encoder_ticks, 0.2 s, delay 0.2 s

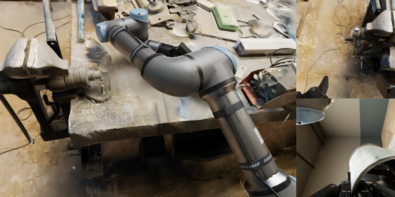R joints -77 -160 -36 -179 59 -82, 577 -450 132, -69 -69 21, -15 -16 -98, 5. L joints -45 -53 -111 -86 70 41, 375 366 369, 46 -3 -89, 1 -100 3, 87. Camera 76 0 699, 52 -28 -81, -29 -95 14
1176,228,1644,13,2722,1110,5,1540,1439,780,1068,2841,2510,87

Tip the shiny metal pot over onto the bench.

1175,190,1687,-86,2732,1153,0,1540,1439,780,1068,2841,2510,87
